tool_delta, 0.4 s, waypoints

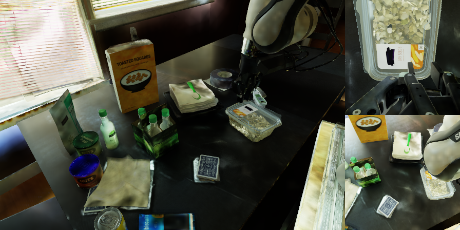R 241 409 633, -3 100 1, -86 -2 -52, 29. Camera 549, -3 60 80, 100 5 0

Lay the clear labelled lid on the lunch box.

R506512494502502501499
